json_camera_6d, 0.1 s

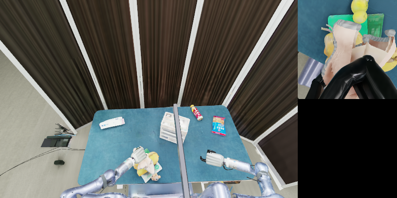R 427 412 1079, 4 33 94, -100 -1 5, 90, tips -21 76 132, -28 150 138, -33 83 83, -47 78 71, -63 78 62. L -68 433 1107, 4 63 78, 82 -46 34, 24, tips 12 94 103, 32 121 137, 35 82 82, 45 77 65, 61 80 55. Camera 1289, -3 -63 -78
{"right": {"position": [0.427, 0.412, 1.079], "rotation": [-0.024, 0.944, -0.329, -0.999, -0.009, 0.047], "gripper": 0.090, "thumb": [-0.021, 0.076, 0.132], "index": [-0.028, 0.150, 0.138], "middle": [-0.033, 0.083, 0.083], "ring": [-0.047, 0.078, 0.071], "little": [-0.063, 0.078, 0.062]}, "left": {"position": [-0.068, 0.433, 1.107], "rotation": [-0.571, -0.624, 0.533, 0.820, -0.462, 0.338], "gripper": 0.024, "thumb": [0.012, 0.094, 0.103], "index": [0.032, 0.121, 0.137], "middle": [0.035, 0.082, 0.082], "ring": [0.045, 0.077, 0.065], "little": [0.061, 0.080, 0.055]}}

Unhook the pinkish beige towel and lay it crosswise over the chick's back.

{"right": {"position": [0.427, 0.412, 1.079], "rotation": [-0.024, 0.944, -0.330, -0.999, -0.009, 0.047], "gripper": 0.095, "thumb": [-0.021, 0.077, 0.132], "index": [-0.028, 0.150, 0.138], "middle": [-0.033, 0.083, 0.083], "ring": [-0.047, 0.078, 0.071], "little": [-0.063, 0.078, 0.062]}, "left": {"position": [-0.077, 0.448, 1.120], "rotation": [-0.558, -0.634, 0.535, 0.830, -0.446, 0.335], "gripper": 0.006, "thumb": [0.012, 0.094, 0.104], "index": [0.032, 0.122, 0.137], "middle": [0.035, 0.082, 0.082], "ring": [0.045, 0.077, 0.065], "little": [0.061, 0.080, 0.055]}}
